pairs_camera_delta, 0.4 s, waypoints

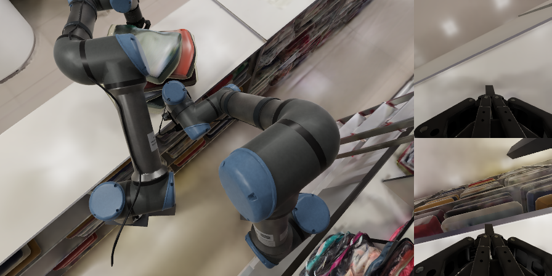R -128 -96 1014, -8 15 99, -89 43 -14, 0. L -319 -485 1141, 7 48 88, 95 -31 9, 1. Camera 964, 0 -31 -95

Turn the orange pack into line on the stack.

R: position x=-9 y=-16 z=+7 rotation rx=-0.1 ry=+0.0 rz=-0.1 grip=-1 | L: position x=-3 y=+40 z=-13 rotation rx=+0.0 ry=-0.8 rz=-2.3 grip=-1
